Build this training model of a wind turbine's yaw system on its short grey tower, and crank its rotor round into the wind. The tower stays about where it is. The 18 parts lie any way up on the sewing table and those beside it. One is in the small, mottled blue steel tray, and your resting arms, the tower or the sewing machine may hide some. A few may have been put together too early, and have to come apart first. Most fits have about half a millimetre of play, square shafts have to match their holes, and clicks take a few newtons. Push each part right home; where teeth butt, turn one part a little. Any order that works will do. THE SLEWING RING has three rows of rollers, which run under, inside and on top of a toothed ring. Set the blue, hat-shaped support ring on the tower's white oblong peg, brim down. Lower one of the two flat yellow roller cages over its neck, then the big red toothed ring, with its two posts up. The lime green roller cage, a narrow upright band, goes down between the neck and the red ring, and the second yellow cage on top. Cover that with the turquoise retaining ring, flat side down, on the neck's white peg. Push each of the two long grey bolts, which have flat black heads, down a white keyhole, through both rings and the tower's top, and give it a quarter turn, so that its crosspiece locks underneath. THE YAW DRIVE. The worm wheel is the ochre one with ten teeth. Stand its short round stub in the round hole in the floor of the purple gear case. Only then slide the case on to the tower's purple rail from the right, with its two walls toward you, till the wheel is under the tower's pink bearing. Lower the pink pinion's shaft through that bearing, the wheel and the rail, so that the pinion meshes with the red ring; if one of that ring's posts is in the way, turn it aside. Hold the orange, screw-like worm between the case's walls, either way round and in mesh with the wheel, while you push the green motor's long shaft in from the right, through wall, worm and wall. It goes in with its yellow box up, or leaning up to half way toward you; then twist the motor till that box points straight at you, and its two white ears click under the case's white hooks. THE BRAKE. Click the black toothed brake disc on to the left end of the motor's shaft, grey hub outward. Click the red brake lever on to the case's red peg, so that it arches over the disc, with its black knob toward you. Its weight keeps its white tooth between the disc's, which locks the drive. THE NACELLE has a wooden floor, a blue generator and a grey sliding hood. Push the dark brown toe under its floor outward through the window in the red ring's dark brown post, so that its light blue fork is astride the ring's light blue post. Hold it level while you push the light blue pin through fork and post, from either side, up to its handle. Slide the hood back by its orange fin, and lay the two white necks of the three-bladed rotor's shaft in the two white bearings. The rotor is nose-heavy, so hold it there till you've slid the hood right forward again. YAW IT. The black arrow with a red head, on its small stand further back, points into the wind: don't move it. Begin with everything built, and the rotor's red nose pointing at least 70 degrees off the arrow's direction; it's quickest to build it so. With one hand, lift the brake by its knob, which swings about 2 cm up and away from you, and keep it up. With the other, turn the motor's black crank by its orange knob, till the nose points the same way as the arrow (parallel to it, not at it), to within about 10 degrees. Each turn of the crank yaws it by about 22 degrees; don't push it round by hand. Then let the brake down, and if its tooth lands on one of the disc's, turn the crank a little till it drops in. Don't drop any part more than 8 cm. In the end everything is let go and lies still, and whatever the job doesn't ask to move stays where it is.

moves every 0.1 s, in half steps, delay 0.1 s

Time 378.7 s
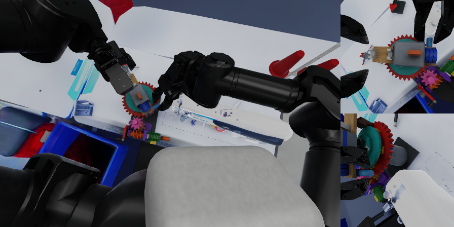C578 R483662294459587474553499415026e582592269 L453644321501599512415507448059e418519264

L480546580520506489500e477540539
L473558594523508486500e469552548
L464568597525512485500e465562549
L454578593529514486500e461572548
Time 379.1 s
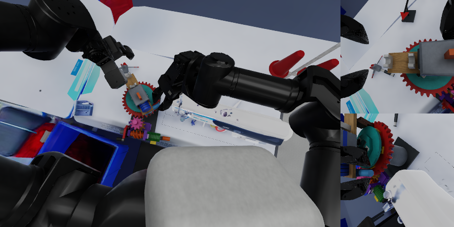C578 R483662294459587474553499415026e582592269 L450653339511595528412523457059e414527271

L444586577527516486500e457578542
L441592551524520488500e458582536
L435592530522524488500e458584528
L436592500518526489500e460582519
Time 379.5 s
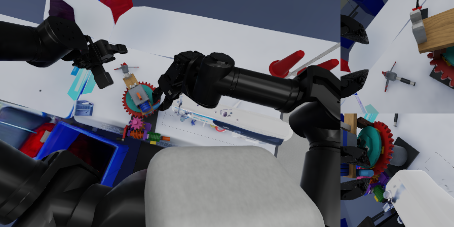C578 R483662294459587474553499415026e582592269 L442668354527585544411539478059e406541279

L436590478513524493500e461576510
L446582461509524494500e466566505
L455568454505522495500e473556499
L463550456501516496500e479540497
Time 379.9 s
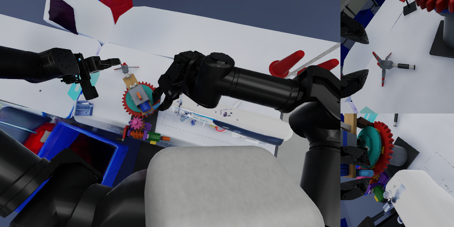C578 R483662294459587474553499415026e582592269 L432683351541579546411546500059e399555281

L476530471499510498500e487524497
L489514489e496510499
L497504497
hold
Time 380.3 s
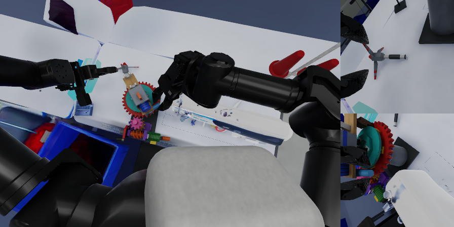C578 R483662294459587474553499415026e582592269 L428689346545578544412547506059e396560281

hold
hold
L511520510499500498489
L522538519500500500490
L529546523500500500492
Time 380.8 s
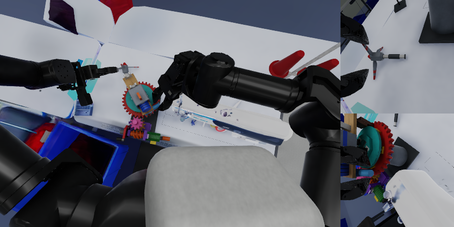C578 R483662294459587474553499415026e582592269 L429691347545578543412548506055e397562282

L531544525
L519528518
L516524514
L517526516
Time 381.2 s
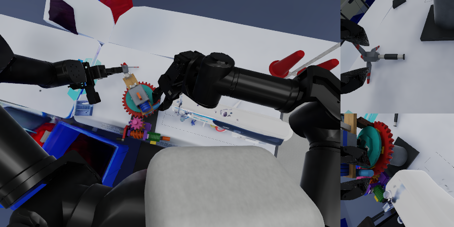C578 R483662294459587474553499415026e582592269 L433698351545578543412548506050e400569286

L519526516
L513518511
L511514510
L510512508
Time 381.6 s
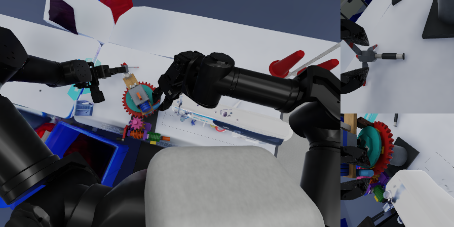C578 R483662294459587474553499415026e582592269 L435703353545578543412548506050e403573289

L510510508
L508508508
L506506507
L505506505
